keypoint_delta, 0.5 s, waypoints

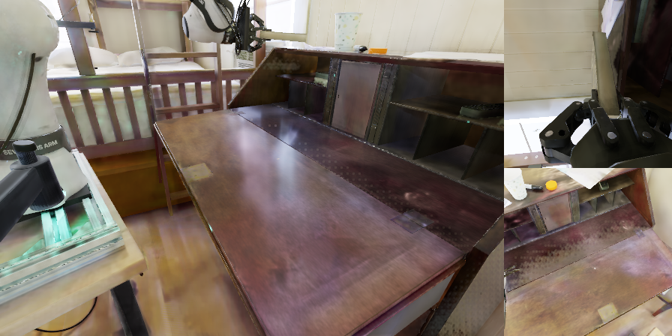R 66 -6 1151, 86 6 50, -6 100 -1, 32. Camera 296, 0 47 88, 100 0 0

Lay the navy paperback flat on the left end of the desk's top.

R549509536472520535478457536
